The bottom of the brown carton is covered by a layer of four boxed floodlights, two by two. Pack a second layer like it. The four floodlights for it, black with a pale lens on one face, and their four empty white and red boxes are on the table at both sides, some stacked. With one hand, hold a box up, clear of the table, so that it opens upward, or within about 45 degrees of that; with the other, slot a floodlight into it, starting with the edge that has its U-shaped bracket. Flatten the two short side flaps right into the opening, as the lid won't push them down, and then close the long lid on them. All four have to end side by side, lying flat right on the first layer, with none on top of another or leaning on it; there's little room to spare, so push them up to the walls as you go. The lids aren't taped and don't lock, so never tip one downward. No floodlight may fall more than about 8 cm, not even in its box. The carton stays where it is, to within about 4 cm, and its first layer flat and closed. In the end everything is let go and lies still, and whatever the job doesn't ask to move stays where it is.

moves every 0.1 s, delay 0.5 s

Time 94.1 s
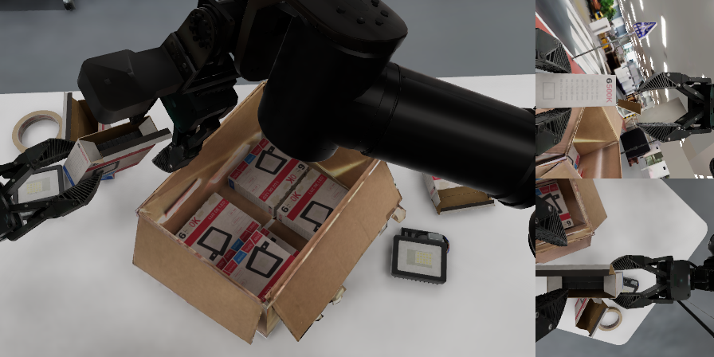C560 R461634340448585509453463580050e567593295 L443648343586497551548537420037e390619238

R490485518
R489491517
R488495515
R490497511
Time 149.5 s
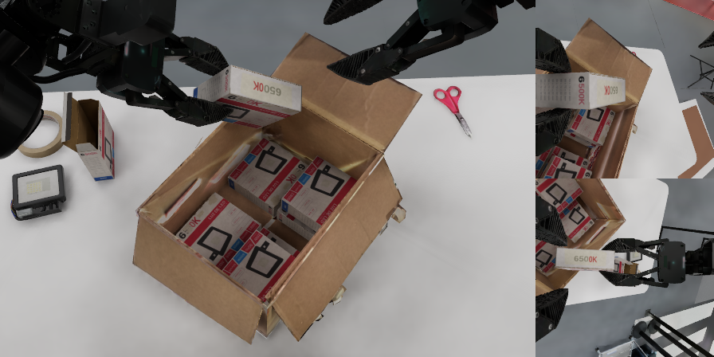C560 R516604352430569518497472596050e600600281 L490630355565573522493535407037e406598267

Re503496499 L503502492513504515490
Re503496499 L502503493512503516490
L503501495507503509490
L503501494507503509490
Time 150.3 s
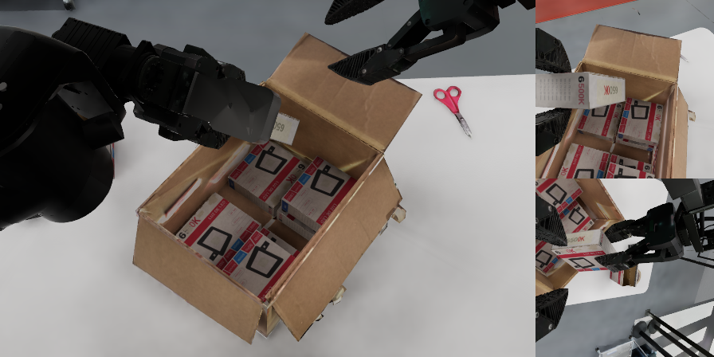C560 R516603352430569518497472596050e601600280 L492632349534584542466553422037e405589269

L503502495507502509490
L502502496503502505490
hold
hold
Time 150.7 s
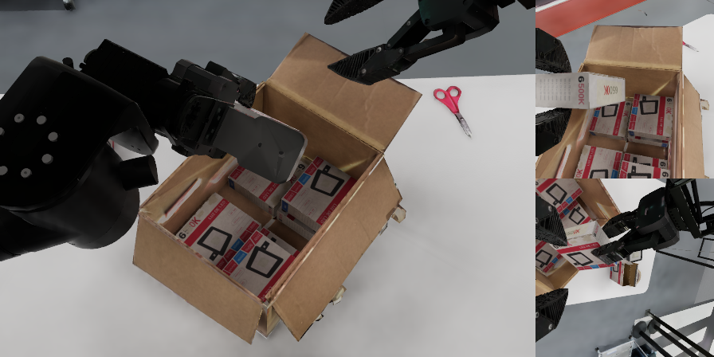C560 R516603352430569518497472596050e601600280 L491633348523583551456555429037e407586270

hold
hold
hold
hold
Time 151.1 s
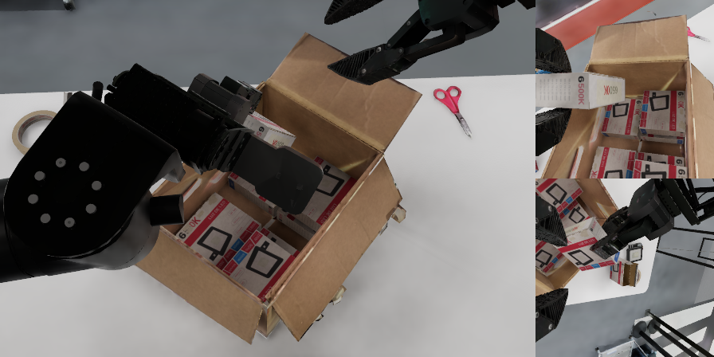C560 R516603352430569518497472596050e601599280 L492634347517582555450555433037e409584271

hold
L500506501
L500513502
L500526503
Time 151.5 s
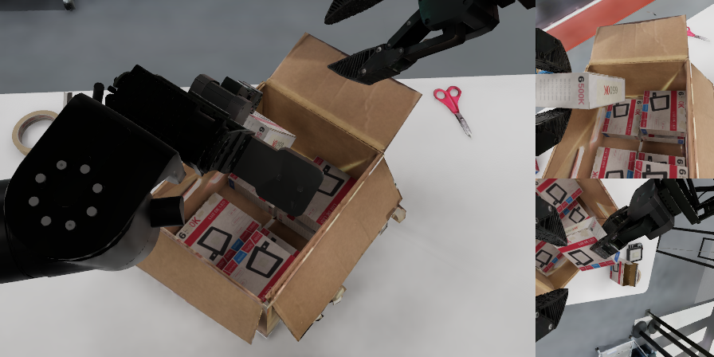C560 R516603352430569518497472596050e601599280 L492633347517581556449555434037e409584271

L501535505
L501532503
L500532502
L501535504
L500536503
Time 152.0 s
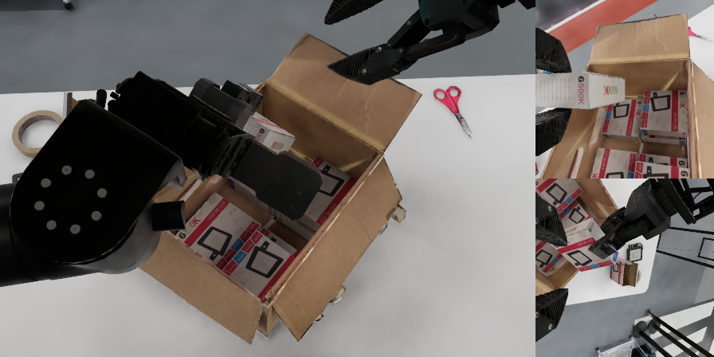C560 R516603352430569518497472596050e601599280 L492637348517581557450557435037e409586271

L501535503
L501536505
L500526501
L499522500
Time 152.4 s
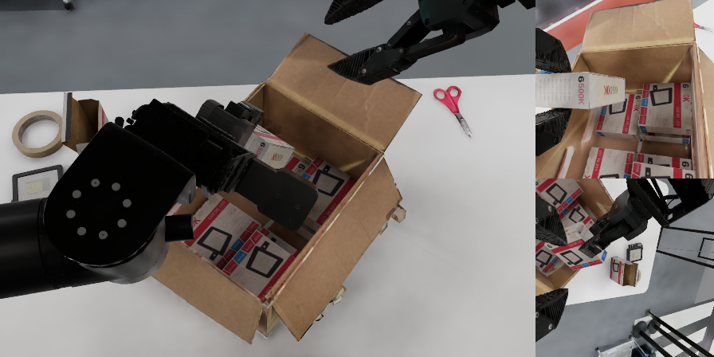C560 R516603352430569518497472596050e601599280 L492650350517581557450556435037e410592271

L501523503
L499529501
L497527501
L496524502
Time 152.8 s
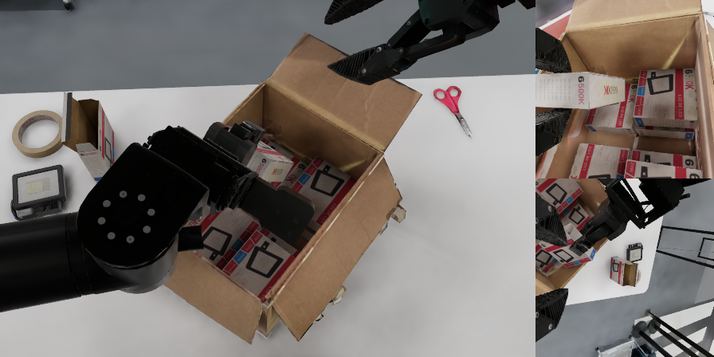C560 R516603352430569518497472596050e601599280 L492663352516581556449555434037e412598271

L497524502
L498517502499500499514
L497510501
L498505502499500499521
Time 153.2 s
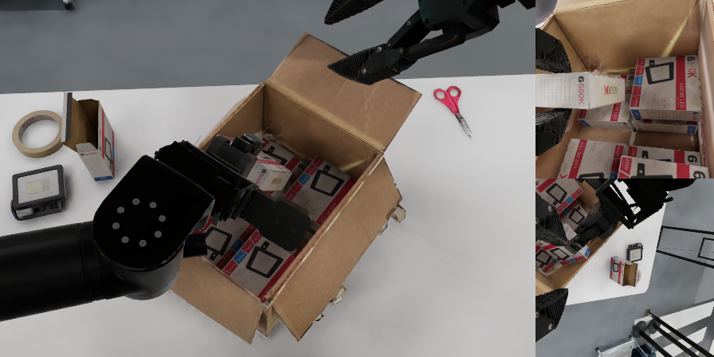C560 R516603352430569518497472596050e601599280 L492671353517581556449556434037e414602270

L501506501498501499515
L499508499497501499526
L498508497496501499521
L495513492492503500514
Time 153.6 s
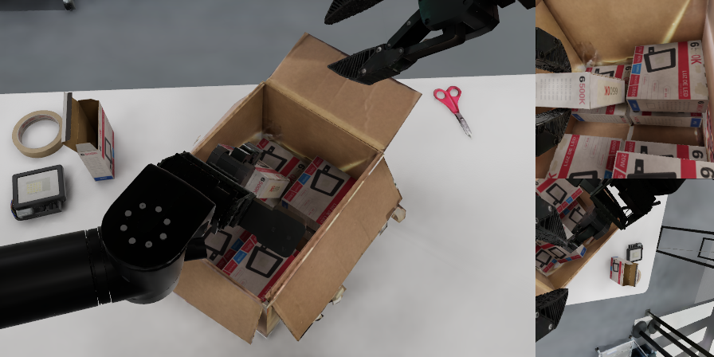C560 R516603352430569518497472596050e601599280 L491677354517581556450556435045e414604270

L492517489489504500506
L489517491488503501500
L490517492487503501500
L490518491487502502500
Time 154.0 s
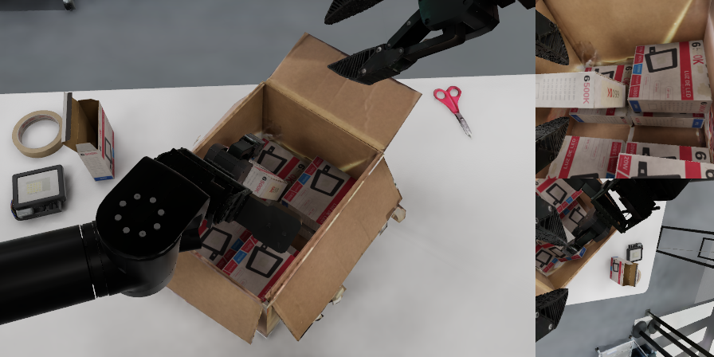C560 R516603352430569518497472596050e601599280 L492679355520582554449555434071e414604270

L488521488487501503500
L484519484490500502500
L481518479493498502500
L481505479494492500484
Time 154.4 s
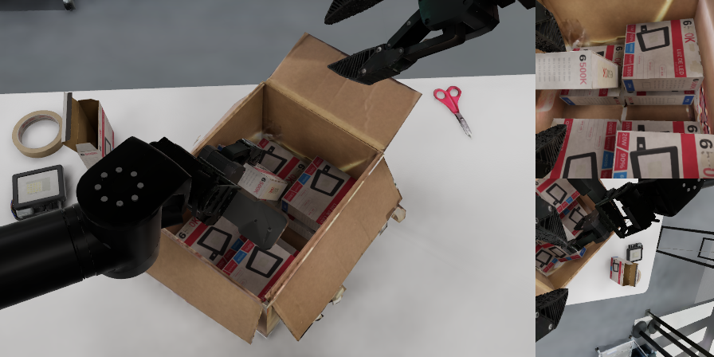C560 R516603352430569518497472596050e601599280 L490684351524589539444545430078e413603270

L500500500500500500500
L500500500500500500504
L500498499500497500510
L497499496499498500510
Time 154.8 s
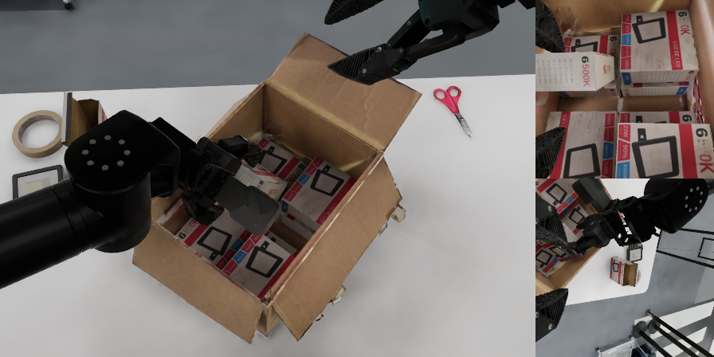C560 R516603352430569518497472596050e601599280 L488685349525592531443539428082e414602270

L501501497499500499505
L500502498
L500502498
L500503498
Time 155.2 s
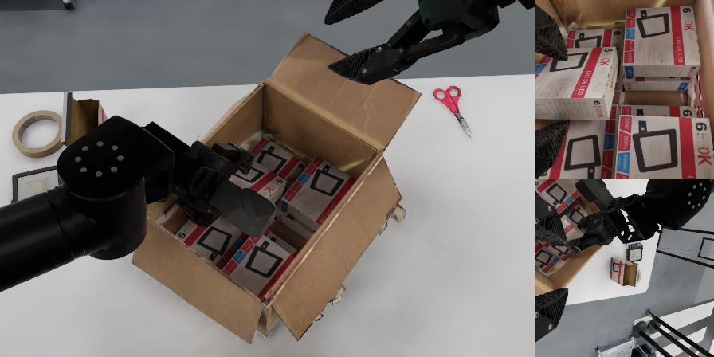C560 R516603352430569518497472596050e601599280 L486684348523592531447538425076e412602270

L500502498
L500501498
hold
hold
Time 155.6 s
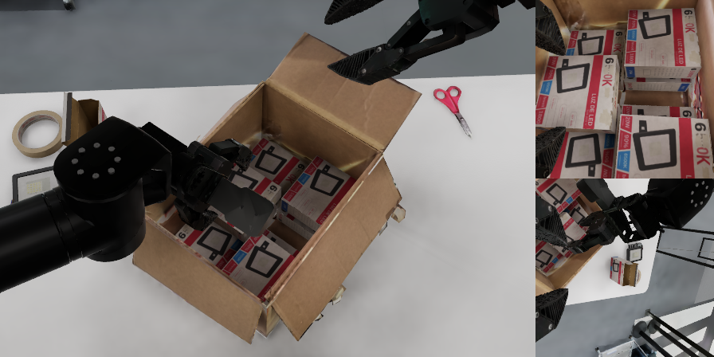C560 R516603352430569518497472596050e601599280 L486684348523592531447539425081e412602269

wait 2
L500499500499498499493
L500498500498495498493
L501495499497490496488
L502493498496485494491
L503492499496483493488
L504492500496483493491
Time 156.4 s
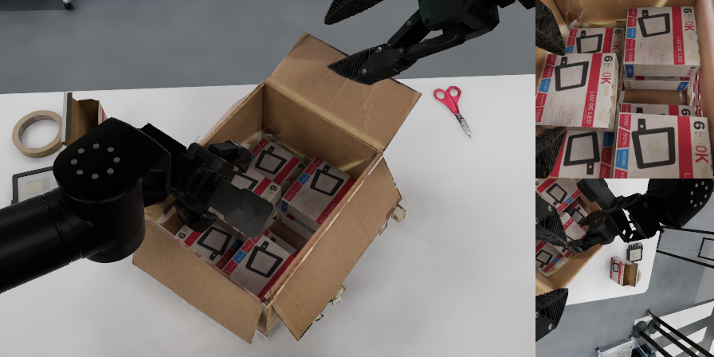C560 R516603352430569518497472596050e601599280 L486684347524592530448538424080e411603269

L508494504497483492485
L512497509498483491488
L512500511498483491483
L511501512498482491487
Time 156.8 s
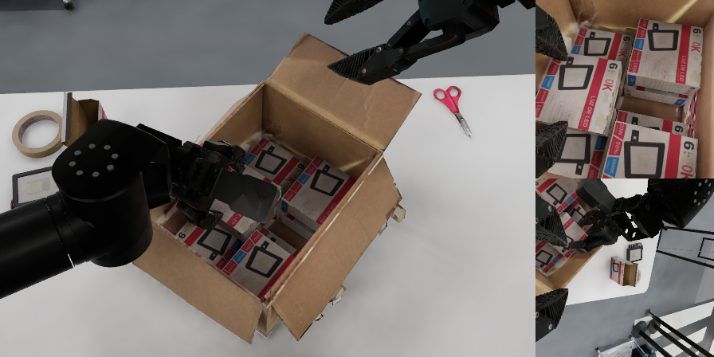C560 R516603352430569518497472596050e601599280 L486682347524592530467537413068e412605269

L512501513499482491482
L512501513499482491487
L512501512498482491483
L511501513498482491488
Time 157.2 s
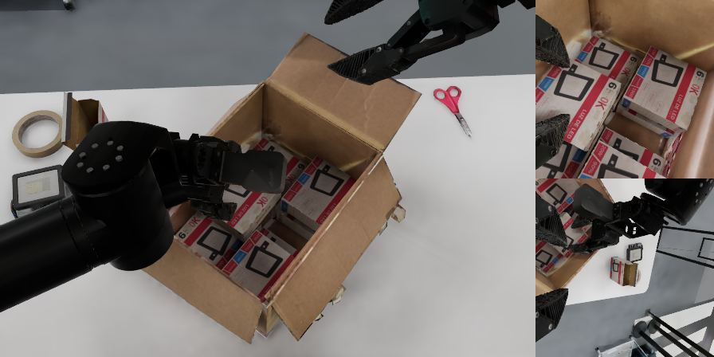C560 R516603352430569518497472596050e601599280 L490680350527590534494537407052e416609268

L512501513498482491483
L511502512498482491487
L511502512498482491484
L511503512498481491489
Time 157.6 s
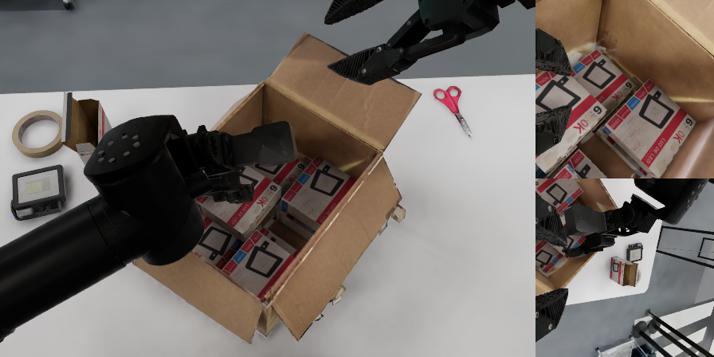C560 R516603352430569518497472596050e601599280 L494680356529587541524535409033e425616268

L510508510497482491486
L509514507496483490491e521504498
L504525505495483490500e508497503
L500530505494483491500
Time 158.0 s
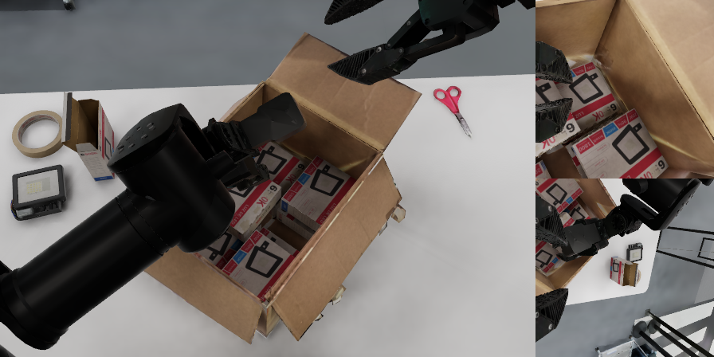C560 R516603352430569518497472596050e601599280 L498680362528583548550530419014e435621268

L494525502495486493500
L493518498496489495500
L490509487497494497500
L483499480497498501500
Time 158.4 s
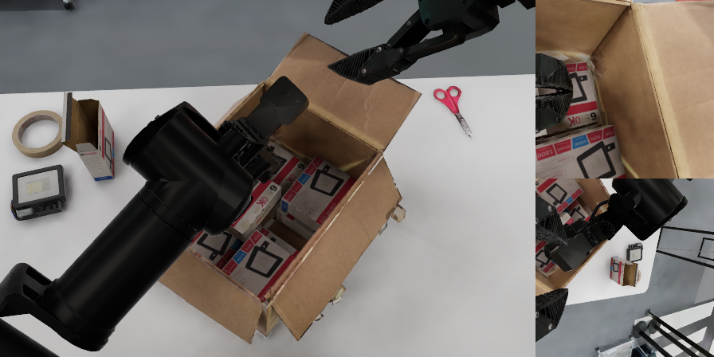C560 R516603352430569518497472596050e601599280 L503686366528581551573517433000e444624267

L476496474495499503500
L474497472494500505500e478499498
L472498472493500506500e478496501
L471497474493500507500
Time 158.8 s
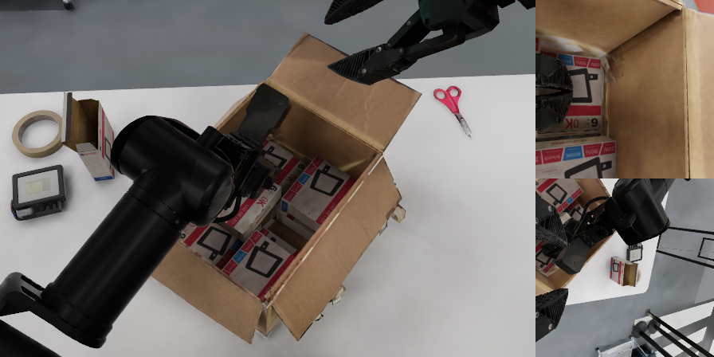C560 R516603352430569518497472596050e601599280 L501693365526582552583508445000e442625266

L480500483495500505500
L482500484496500504500
L477499477494500505500e486498499
L480501481495499503500e485497499
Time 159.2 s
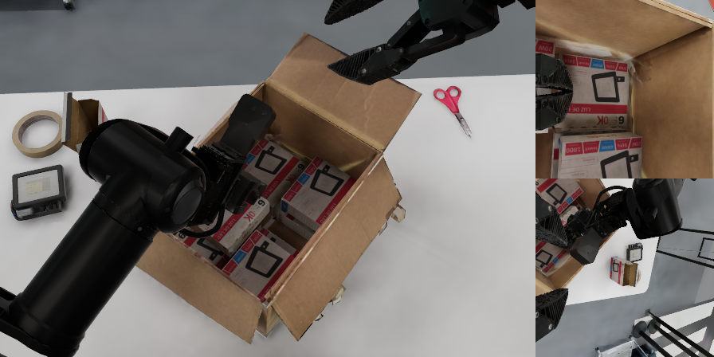C560 R516603352430569518497472596050e601599280 L493690354522586545583507445000e436627264

L485503490498500503500
L489504492
L490505492
L501492496e499492506
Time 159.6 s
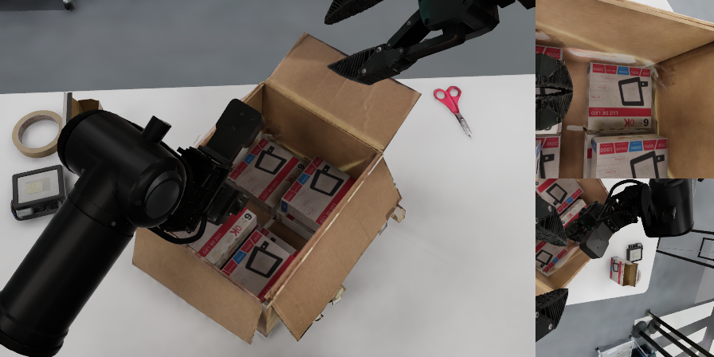C560 R516603352430569518497472596050e601599280 L486688346518590539583508444000e432626264

L512480500e506482515
L515467504499500501514
L514460504500500500509
L506454500501500501523
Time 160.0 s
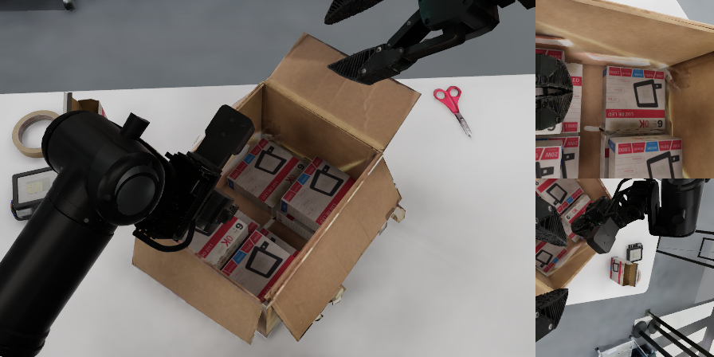C560 R516603352430569518497472596050e601599280 L483687344517591539582509444000e430624264

L501450494501500501518
L497450494501500501532
L496451494501500501524
L496464496501499501522e479464509
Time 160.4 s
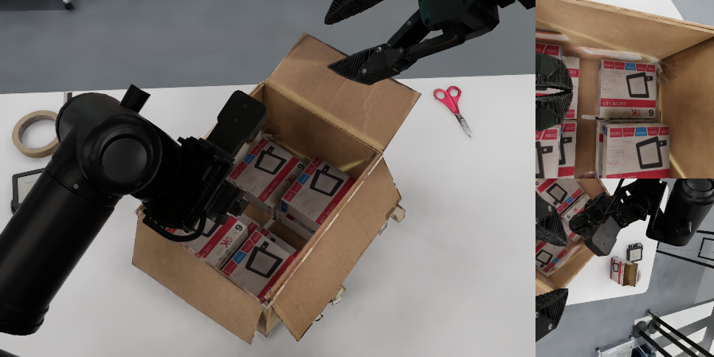C560 R516603352430569518497472596050e601599280 L489676343516592537583508444007e430618269

L496477499501500502512e481468506
L496490500501501503506
L499497500
hold
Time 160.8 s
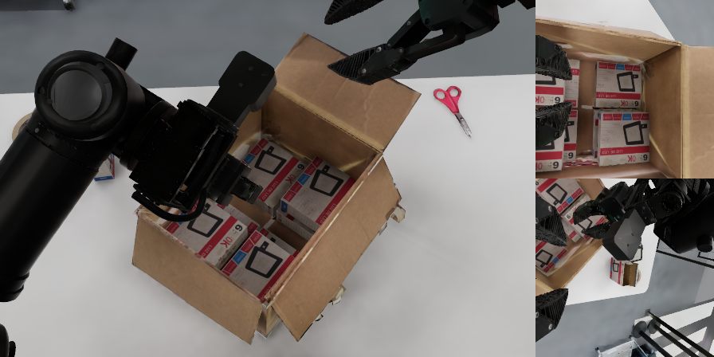C560 R516603352430569518497472596050e601599280 L490655339517592536583507444038e428608273

hold
hold
R494504496499499500500 L492500503501498499500
R489508492497498501500 L485500505501496499500
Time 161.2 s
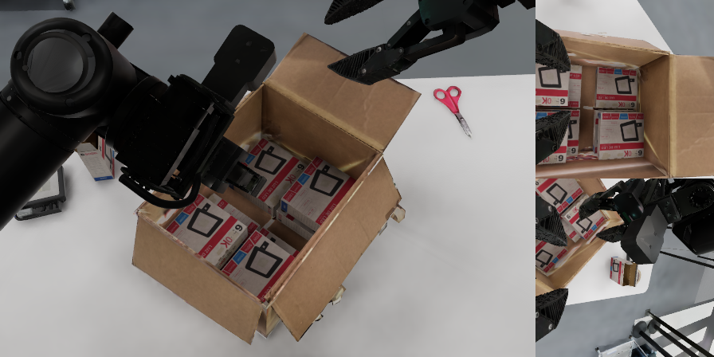C560 R516603352430569518497472596050e601599280 L489650339515592537583509444049e423600275

R479514486495496502500 L475502508501493499507e477493494
R473519482493496503500 L469503510501492499507e473490492
R471520480493496503500 L463502512502491500506
R473520481493496502500 L467503510501491499508
R472520480493495502500 L467505510501492499507
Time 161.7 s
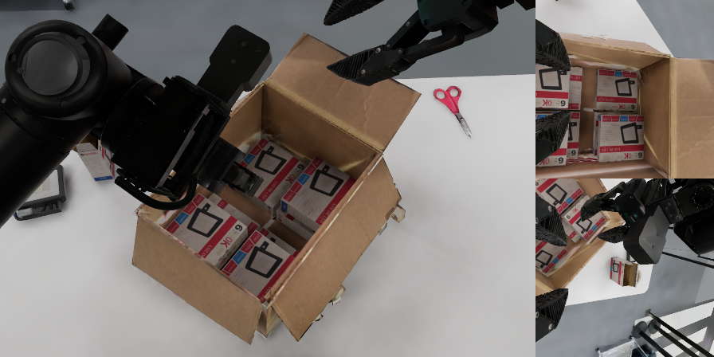C560 R514604350429569516496473596050e600600280 L486649340515591539584509447049e420600274

R471520480493495503500 L467505510501492499505e479496489
R480514486495497502500 L478503506500494499500e484493493
R481514486495497502500 L477505506501494500506
R476516483494496503500 L473508507501493499505
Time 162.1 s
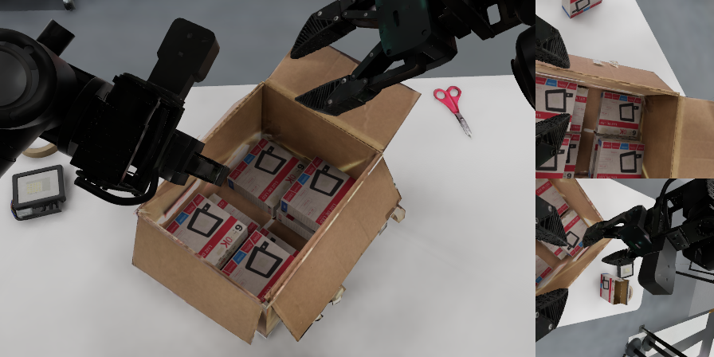C560 R504611343426567507492482598050e596605281 L472651344511590542590508458056e411598270

R472520479492496503500 L467512508501491499500
R480514486494497502500 L479508505501494499500
R480514486495497502500 L481511503500495499506
R476517484494497502500 L476514505501494498506
